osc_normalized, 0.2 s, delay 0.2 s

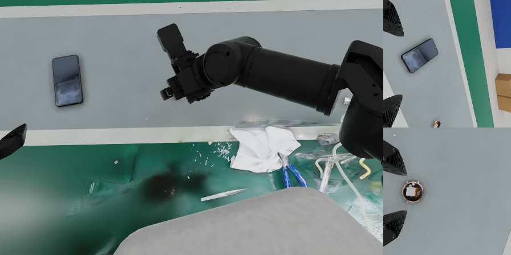R 517 61 57, 34 15 -93, 44 -90 1, 59. L 383 438 207, 76 -31 -57, -38 -93 1, 92. Camera 153 28 851, 30 0 -95, 0 -100 0

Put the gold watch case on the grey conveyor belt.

[-0.001, 0.003, 0.004, 0.000, 0.000, 0.000, -0.29, 0.000, 0.000, 0.000, 0.000, 0.000, 0.000, -1.00]
